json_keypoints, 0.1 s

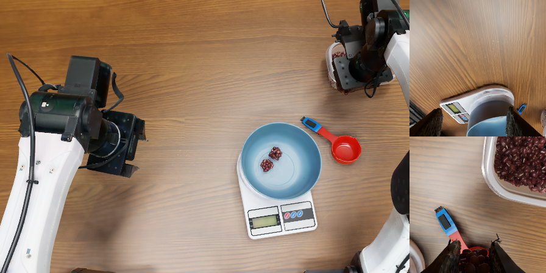R 404 -263 135, 11 2 -99, 18 -98 0, 19. L 250 167 209, 8 -29 -95, 96 -25 15, 48. Camera 33 42 912, 33 0 -95, -4 -100 -1
{"right": {"points": [391.0, -265.9, 254.4, 400.3, -244.1, 135.1, 407.5, -282.3, 135.1]}, "left": {"points": [240.2, 202.2, 323.2, 282.1, 158.6, 214.1, 217.1, 175.4, 203.6]}}

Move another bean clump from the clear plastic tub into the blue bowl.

{"right": {"points": [361.6, -238.1, 265.5, 368.5, -222.6, 146.0, 375.8, -247.8, 146.0]}, "left": {"points": [240.2, 202.0, 323.2, 282.3, 158.5, 214.2, 217.2, 175.3, 203.6]}}
